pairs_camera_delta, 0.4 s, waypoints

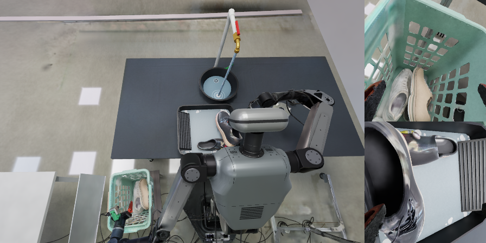R 327 7 1014, -51 55 67, -86 -26 -44, 90. L -357 523 1019, -8 -46 88, 90 -41 -14, 91. Camera 1166, 0 -36 -93

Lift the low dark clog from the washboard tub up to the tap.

R: position x=+21 y=+32 z=-6 rotation rx=+3.6 ry=-0.6 rz=-9.1 grip=+1 | L: grip=+1
